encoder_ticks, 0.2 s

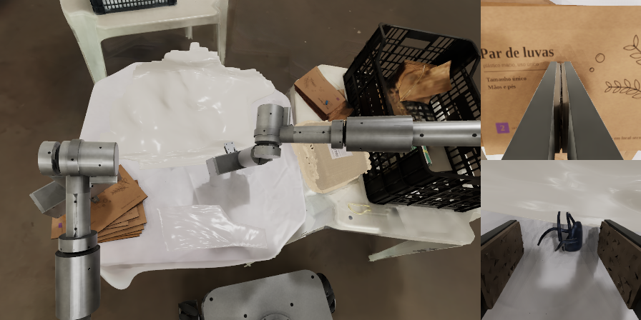R joints 12 120 -29 -30 112 47 69, 499 147 23, 37 9 -92, 17 -98 -3, 53. L joints 66 108 -105 -101 4 111 -35, 437 497 44, 15 9 -98, 51 -86 -1, 0. Camera 176 295 725, 41 -24 -88, -19 -96 18
2180,3413,1719,1701,3324,2587,2832,53,2798,3279,858,899,2098,3312,1655,0

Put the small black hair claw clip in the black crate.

2177,3415,1718,1705,3323,2588,2831,53,2798,3279,858,899,2098,3312,1655,0
